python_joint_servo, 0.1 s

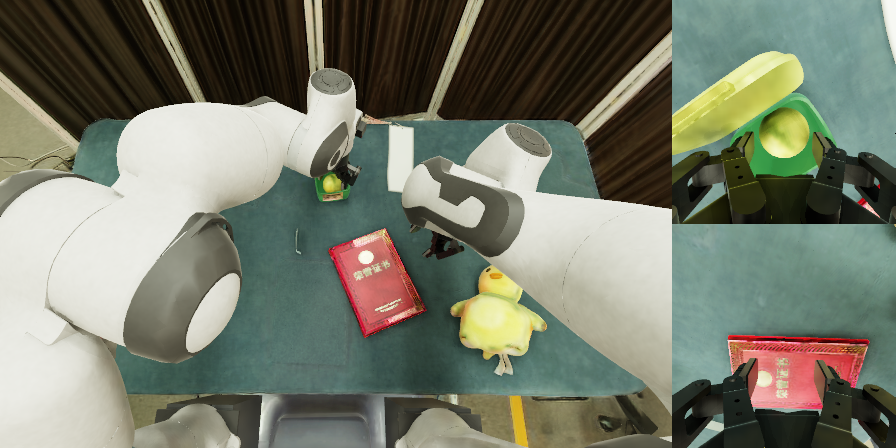R joints -11 -4 11 -150 21 138 5, 402 -214 123, -10 22 -97, -92 -40 0, 50. L joints -22 33 -3 -107 2 140 -46, 579 -16 59, 0 0 -100, -42 -91 0, 54. Camera 139 -31 851, 38 0 -93, 2 -100 0
right.servo_j([-0.200, -0.067, 0.200, -2.616, 0.362, 2.412, 0.089])
right.gripper.move(0.050)
left.servo_j([-0.381, 0.571, -0.055, -1.870, 0.042, 2.439, -0.810])
left.gripper.move(0.054)

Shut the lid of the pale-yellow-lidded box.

left.servo_j([-0.380, 0.547, -0.056, -1.871, 0.036, 2.418, -0.805])
